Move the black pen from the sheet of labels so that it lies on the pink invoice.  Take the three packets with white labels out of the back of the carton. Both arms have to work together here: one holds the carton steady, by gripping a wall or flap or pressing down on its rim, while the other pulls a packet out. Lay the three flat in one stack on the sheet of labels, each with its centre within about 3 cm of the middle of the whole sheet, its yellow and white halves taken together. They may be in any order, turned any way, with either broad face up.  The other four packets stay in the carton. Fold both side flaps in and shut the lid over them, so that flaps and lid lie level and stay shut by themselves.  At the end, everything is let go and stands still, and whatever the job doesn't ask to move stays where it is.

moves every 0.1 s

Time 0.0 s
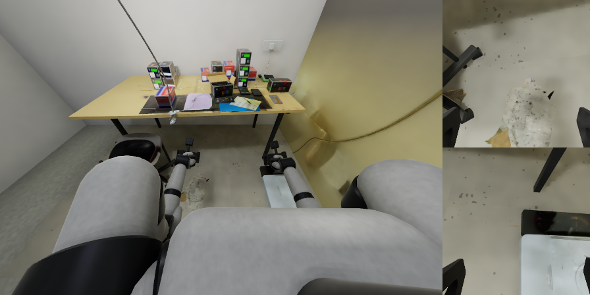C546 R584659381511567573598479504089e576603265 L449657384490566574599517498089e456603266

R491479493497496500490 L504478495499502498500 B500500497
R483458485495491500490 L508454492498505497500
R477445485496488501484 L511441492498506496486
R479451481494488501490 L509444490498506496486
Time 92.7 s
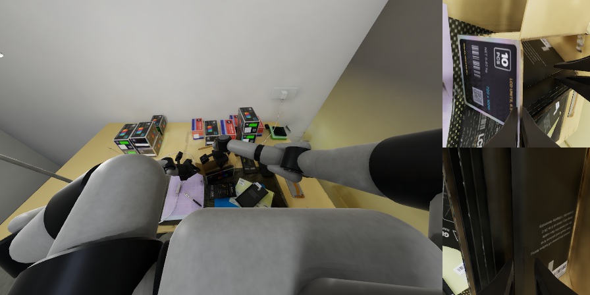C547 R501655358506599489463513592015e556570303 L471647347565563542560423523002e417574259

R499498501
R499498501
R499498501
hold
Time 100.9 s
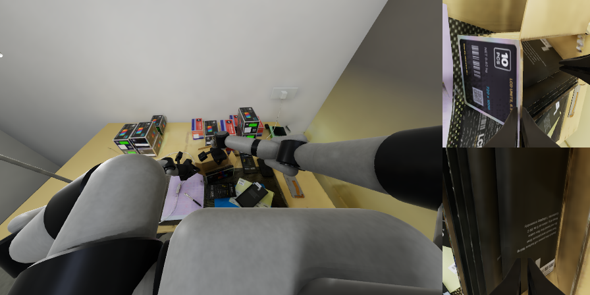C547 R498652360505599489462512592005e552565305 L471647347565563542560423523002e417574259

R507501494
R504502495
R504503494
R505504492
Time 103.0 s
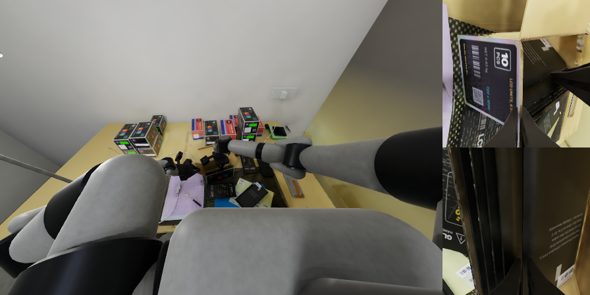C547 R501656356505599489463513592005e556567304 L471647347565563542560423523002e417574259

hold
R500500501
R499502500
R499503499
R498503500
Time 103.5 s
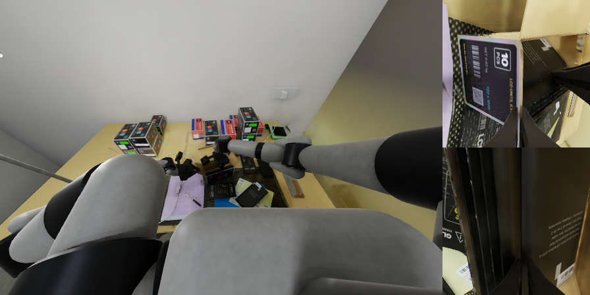C547 R502656356506599488464513592005e555567304 L471647347565563542560423523002e417574259

R499503500
R499504499
R498504499
R499505499
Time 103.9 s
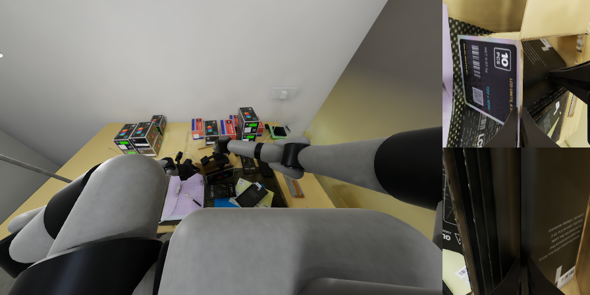C547 R501657356506599488463513592005e555567304 L471647347565563542560423523002e417574259

R500500500
R500500500
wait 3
R499501501
hold
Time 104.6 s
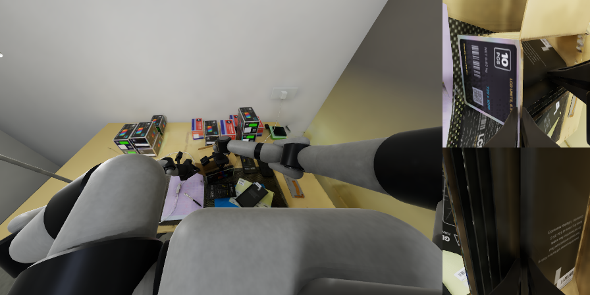C547 R501657356505599488463513592005e555567304 L471647347565563542560423523002e417574259

hold
hold
hold
R500501501
R500502501
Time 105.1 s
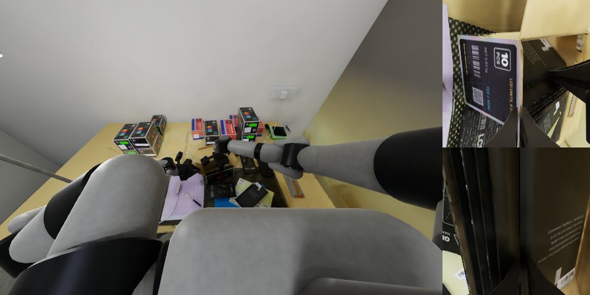C547 R501658356505599487463514592005e554567304 L471647347565563542560423523002e417574259

R499500503
R498499505
R497497507
R497496508
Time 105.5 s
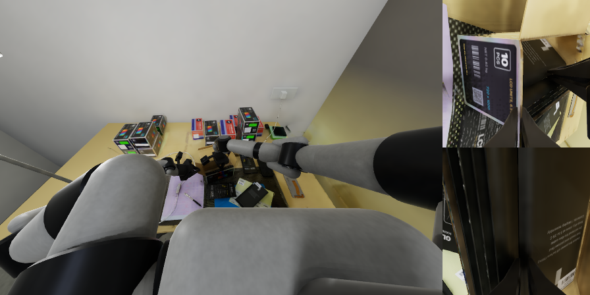C547 R501657357506599485464516592005e553567305 L471647347565563542560423523002e417574259

R496495510
R495494512503499500500
R495494513504499500500
R494493514504499501500
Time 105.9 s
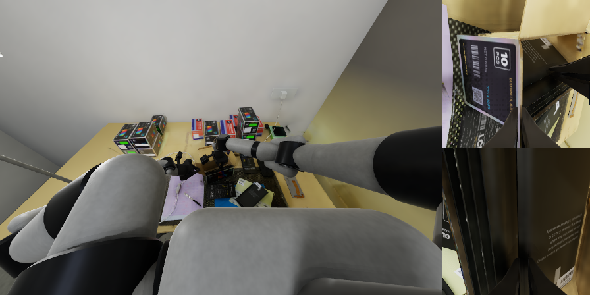C547 R501657358506599484464517592006e551566305 L471647347565563543560423523002e417574259

R500500500500500500500 B500500500
R500500500
hold
hold
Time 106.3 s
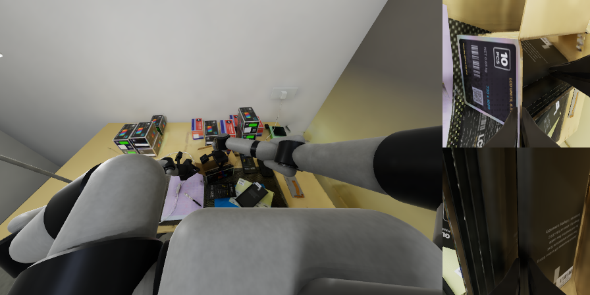C547 R501657358506598484464517592005e550566305 L471647347565563543560423523002e417574259

hold
R499499502
R498497504
R497496507
R497495509
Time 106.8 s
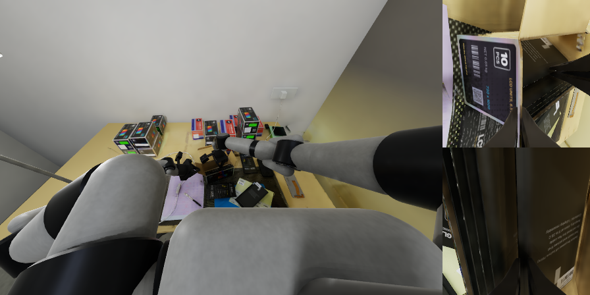C547 R501656358507598482465520591005e549565305 L471647347565563543560423523002e417574259

R496494510
R495494511503499501500
R495495512503499501500
R496496511
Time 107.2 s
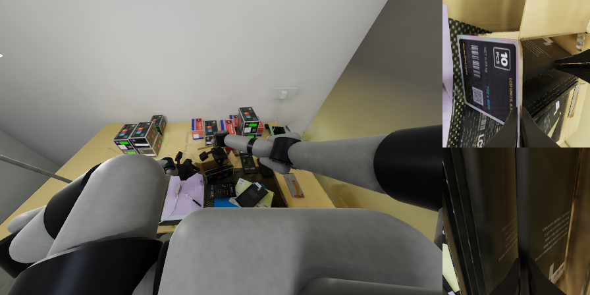C547 R499654361507598482464519591005e546564306 L471647347565563543560423523002e417574259

R497498507
R499500503
R500500502
R499500502
R498500502
R498500502
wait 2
R499499504
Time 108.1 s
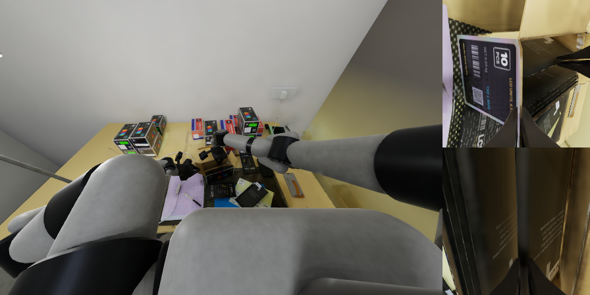C547 R499654362506598483464518591005e545563306 L471647347565563543560423523002e417574259

R498498506
R497498508
R497498508
R497499507
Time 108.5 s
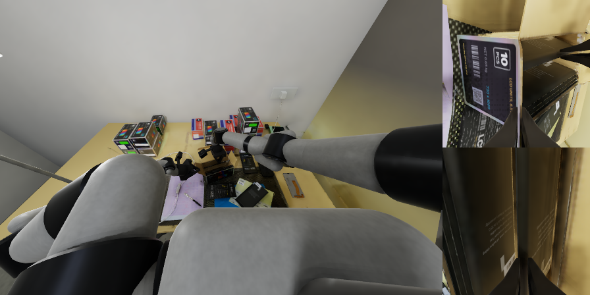C547 R498653365506598484464518592005e541562306 L471647347565563543560423523002e417574259

R497499506
R498500506
R498500505
R497501504
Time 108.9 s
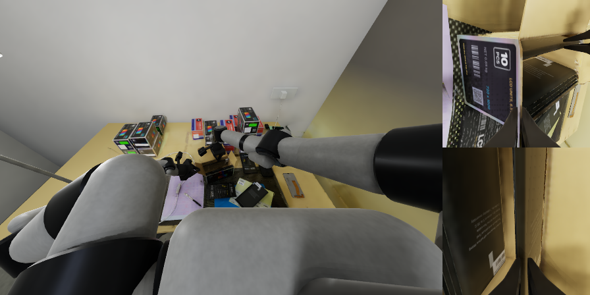C547 R497652368506599485464516592005e537560306 L471647347565563543560423523002e417574259

R497501503
R498502499
R498502498
R498501499
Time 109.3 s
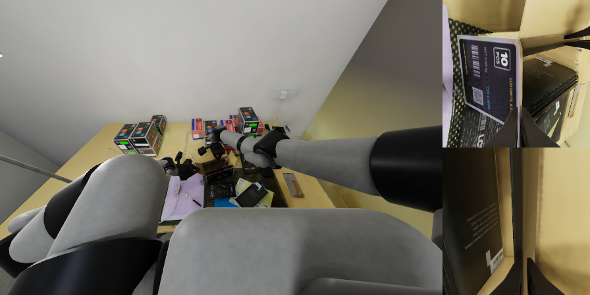C547 R497652369507599484464517592004e535561306 L471647347565563543560423523002e417574259

R498501499
R499501498
R499501498
hold
hold
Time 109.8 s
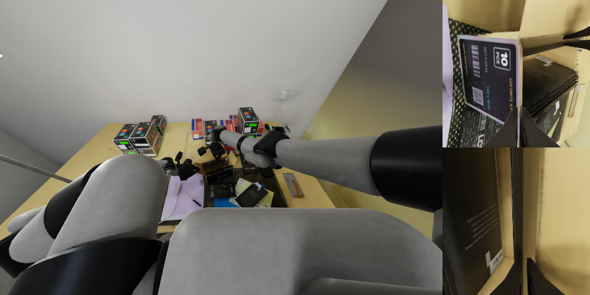C547 R496652368507599484463517591004e535561306 L471647347565563543560423523002e417574259

hold
R499501500500500500496
R499501499
hold
R500497502
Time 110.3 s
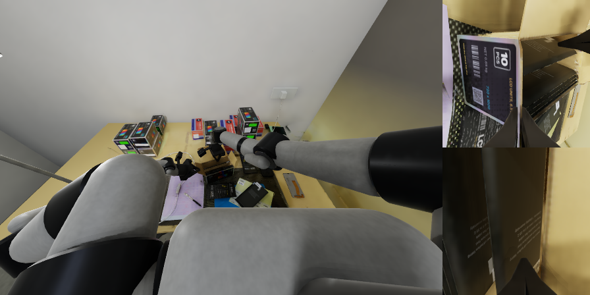C547 R496654367506598483463518591000e536562306 L471647347565563543560423523002e417574259

R501496504
R501497503
R500498502
R499498502
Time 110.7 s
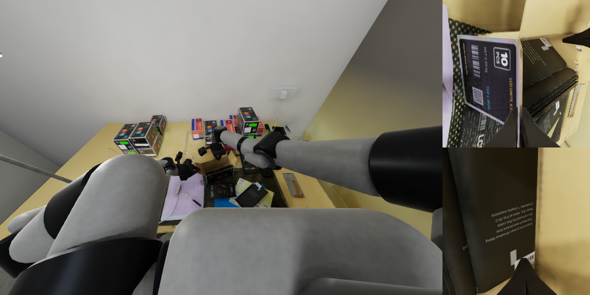C547 R497653369507599485464517592000e536562306 L471647347565563543560423523002e417574259

R497499499
R498501498
R499501498
hold
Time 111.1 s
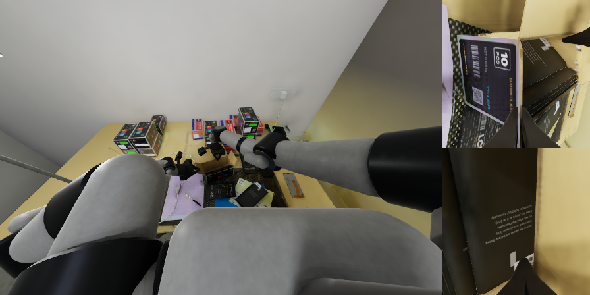C547 R496653369507599484464517592000e535562306 L471647347565563543560423523002e417574259

hold
hold
hold
hold
R503491493505500502525
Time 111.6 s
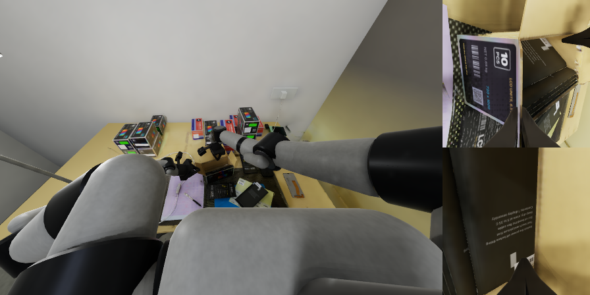C547 R495653368506599484462517591003e538562306 L471647347565563543560423523002e417574259

R505482487511500504525
R520481481517502505540e583489503
R535491469518502504536e593495498
R545508452515503503540e585501490
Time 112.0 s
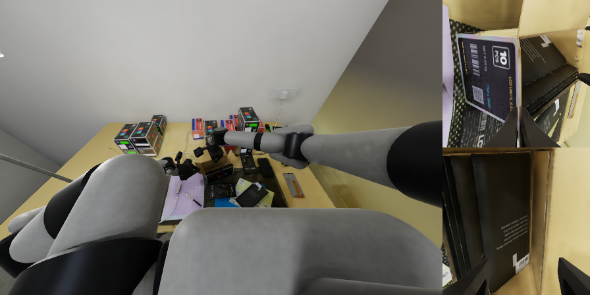C547 R494645361496600507460492591057e556559306 L471647347565563543560423523003e417574259

R542510454515503504529e570504485
R527503480509503502514
R516506490505502501514
R510508487505501501512
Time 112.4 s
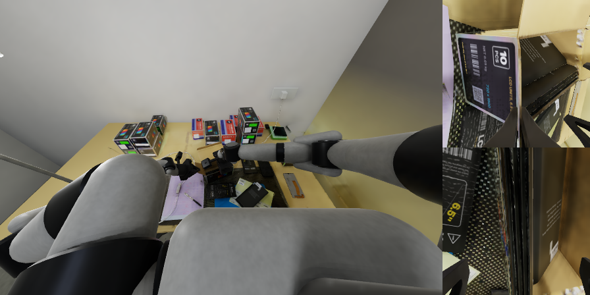C547 R501647351491598520463479590086e573561303 L471647347564563543560423523003e417574259

R510511483504501501507
R512515487
R510512494
R507510495
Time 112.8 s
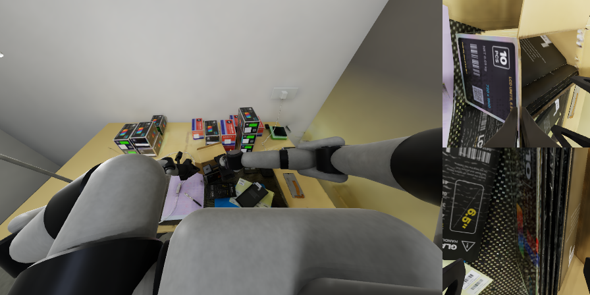C547 R503651347490597521463476590089e576564300 L471647347564563543560423523003e417574259

R507511494
R507508497
R507507499
R506508500
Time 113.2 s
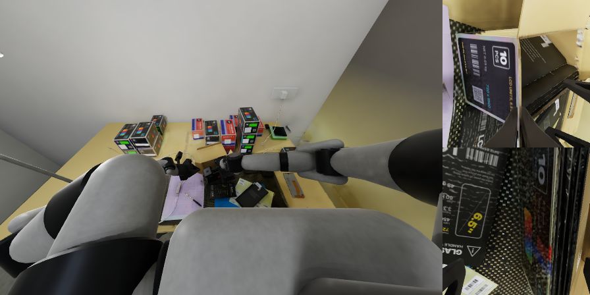C547 R504653345490597521464476590089e576565300 L471647347564563543560423523003e417574259

R507511499
R506511498
R505507499
R504505498
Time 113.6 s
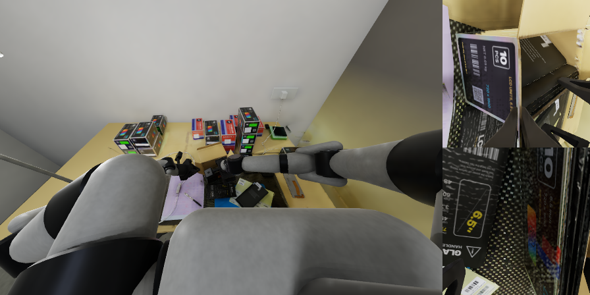C547 R505656345490597522464476590089e576566299 L471647347564563543560423523003e417574259

R504504498
R504504498
R504504498
R504504498
R504504498
R503503498
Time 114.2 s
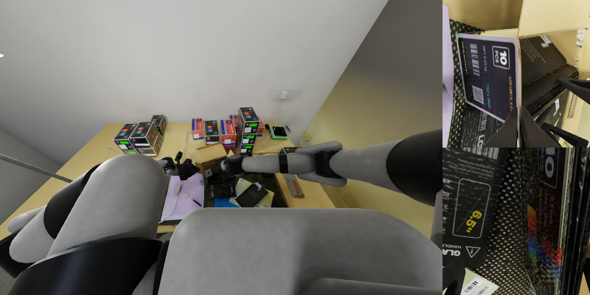C547 R505656346491597523464476590089e576566299 L471647347564563543560423523003e417574259

R502502498
R501501498
R501501498
hold
R500503500
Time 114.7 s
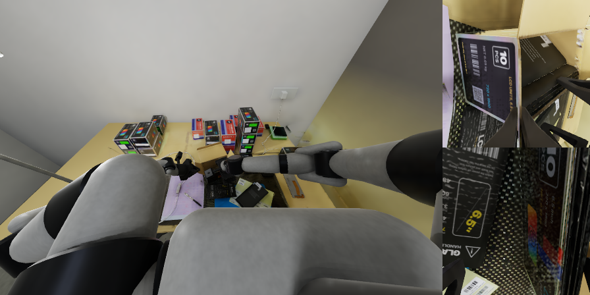C547 R505656346491597523464475590089e576566299 L471647347564563543560423523003e417574259

R500505501
R500505501
R499505501
R499504501
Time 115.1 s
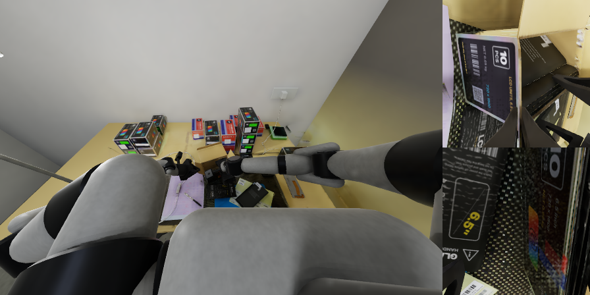C547 R505658346491597523463475590090e575568299 L471647347565563543560423523003e417574259

R499503501
R499502501
R499502501
R499501501
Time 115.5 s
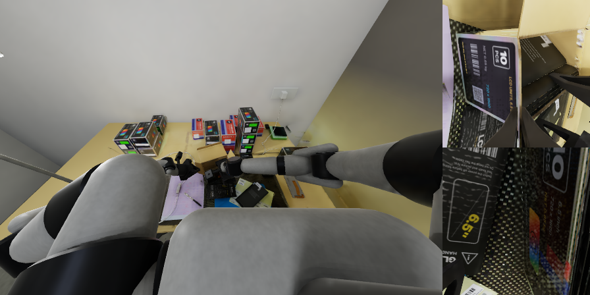C547 R505660346491597523463475590090e574568299 L471647347565563543560423523002e417574259

R499501501
R498502501
R499502501
R499501501
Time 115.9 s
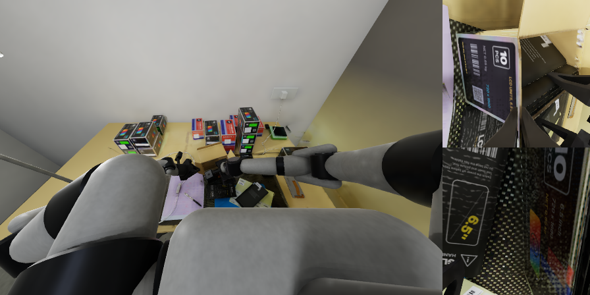C547 R505660346491597523463476590090e574569299 L471647347564563543560423523002e417574259

R500500500
hold
hold
hold
hold
R500500500
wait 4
R499500502
R499499503
R498498505
R498496507
R499495508
R498494510
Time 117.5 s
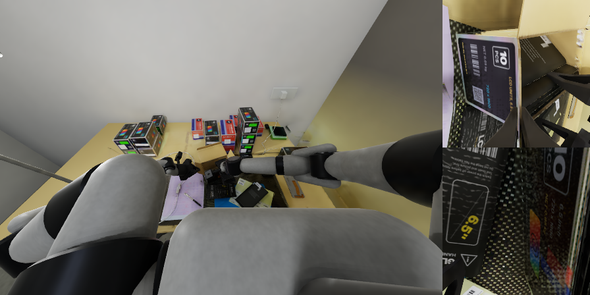C547 R505660347492597522463477590089e573568299 L471647347564563543560423523003e417574259

R497493512
R497492514
R496491516
R496489519
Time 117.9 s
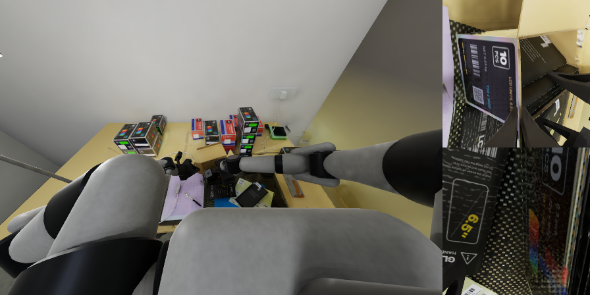C547 R505660347493598520462479590088e573568300 L471647347564563543560423523003e417574259

R496490517503501501500
R497488516504501501500
R497489513503501501500
R498491512503501501500
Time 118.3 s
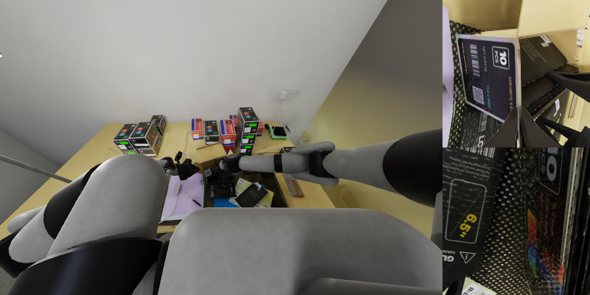C547 R504659348493598519463479590088e572568300 L471647348564563543560423523003e417574259

R498491511503500502500
R498491511503501501500
R496490511503501502500
R497490511503500502500
R497490512503501501500
R496490512503501501500
R497490512503501501500
R497490512503501501500
R497490512503501501500
R497490512
R497490512
R497491511
R498491511
R498491511
R498491511
R498491511
R497490513
R496488515
R496487516
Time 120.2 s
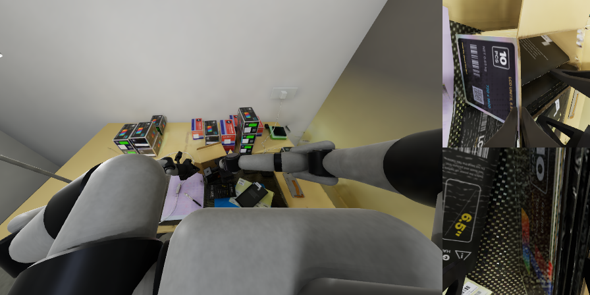C547 R504658349493598520463478590088e572567301 L471647348564563543560423523003e417574259

R496487516
R497489515
R497489514
R497490512
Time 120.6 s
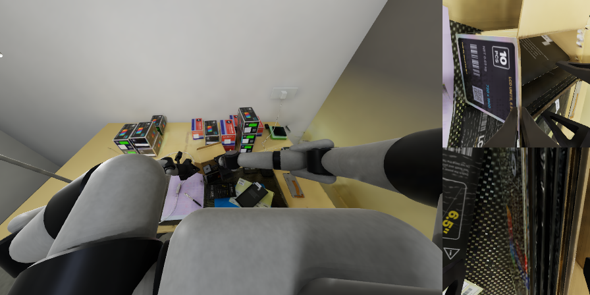C547 R503657352493597521463478590089e571566301 L471647348564563543560423523003e417574259

R497491509
R496491508
R496491508
R496491508
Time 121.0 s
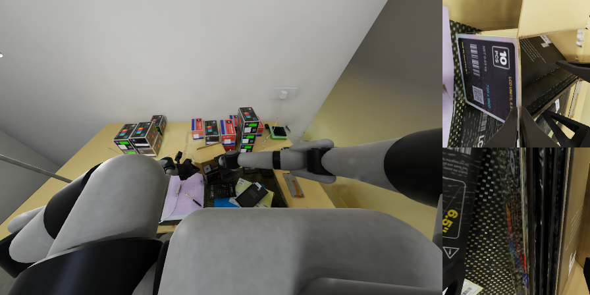C547 R503657352493597521464478590089e571566301 L471647348564563543560423523003e417574259

R496491508
R497493506
R498496502
R499498501
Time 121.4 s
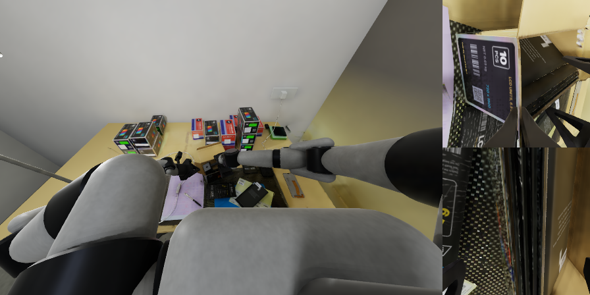C547 R503655354492597522464476590089e571566302 L471647348564563543560423523003e417574259

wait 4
R502500495
R503500491
R504501492
R508505492
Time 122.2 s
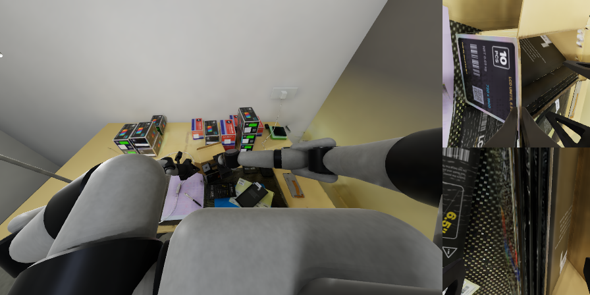C547 R502654352491597522463476590089e572566301 L471647348564563543560423523003e417574259

R507506492
R505506491
R505505493
R505507492
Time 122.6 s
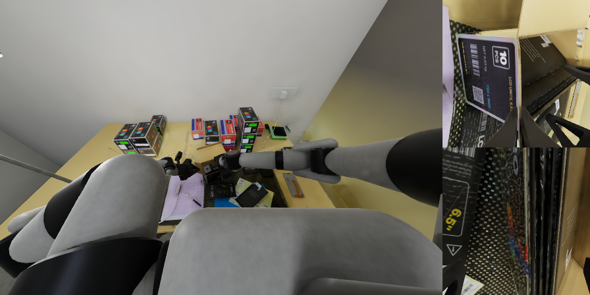C547 R503655350491597523463475590089e573566301 L471647348564563543560423523003e417574259

R505508492
R504508492
R503506494
R502504496
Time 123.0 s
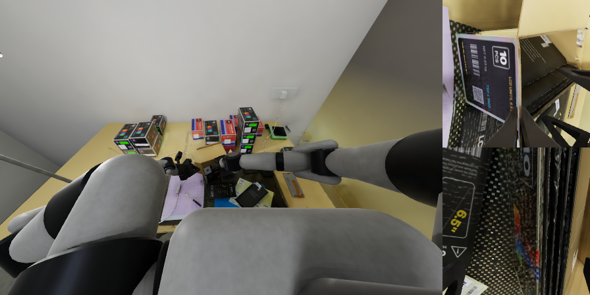C547 R504656349491597523463476590089e573566300 L471647348564563543560423523003e417574259

R503503496
R503503496
R502503497
R501502498
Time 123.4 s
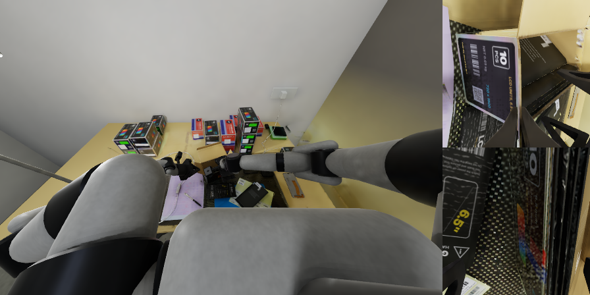C547 R504657349492597523463476590089e574567300 L471647348564563543560423523003e417574259

hold
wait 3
R501500498
R502501496
R502502494
